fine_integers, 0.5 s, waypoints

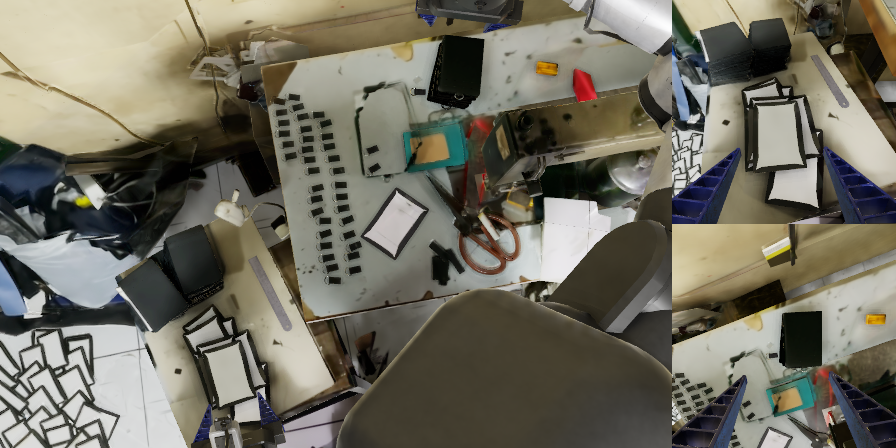R 372 -505 192, 15 -20 -97, -82 -57 -1, 83. L 249 175 -23, 68 -43 -59, -56 -83 -5, 84. Camera 179 -5 1042, 14 -15 -98, -74 -67 0
37163,-50536,19150,26690,-13996,3454,8332,24923,17549,-2288,24852,-7974,12920,8366

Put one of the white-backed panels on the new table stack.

37163,-50536,19150,26692,-14001,3465,8404,24573,18637,-6405,25469,-7250,13037,8390
